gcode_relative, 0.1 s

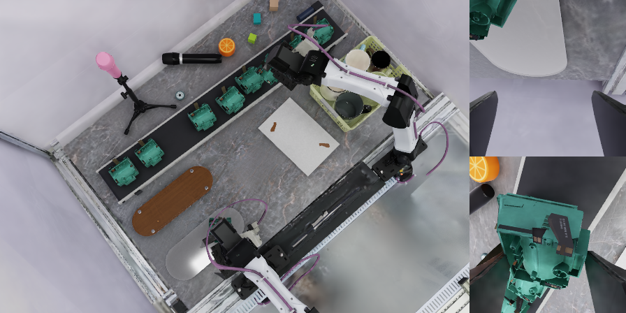R 467 -121 161, 53 -21 -82, -83 -33 -45, 68. L 134 396 82, 14 29 -95, -98 14 -10, 82. Camera 138 300 1402, 15 -12 -98, -62 -78 0

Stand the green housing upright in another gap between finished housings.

T1 G91 G1 X7.5 Y-9.5 Z-4.8 A2.7 B2.2 C-2.0 S45.4
T2 G91 G1 X0.0 Y0.0 Z0.0 A0.0 B0.0 C0.0 S82.8
